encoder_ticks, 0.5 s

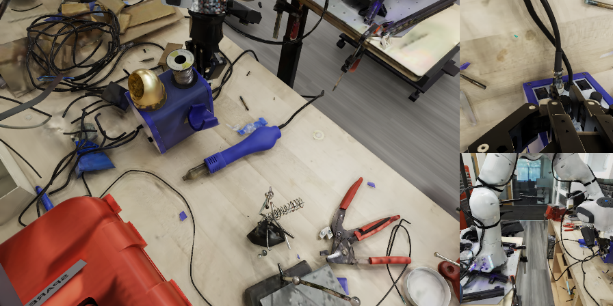R joints 23 29 -22 -121 70 157 -50, 627 13 65, 34 22 -91, 9 96 27, 17. Camera 901 413 653, -30 -34 -89, -74 67 -1
2310,2379,1803,673,2845,3836,1478,17

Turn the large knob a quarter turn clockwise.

2138,2399,1862,707,2998,3590,1332,0
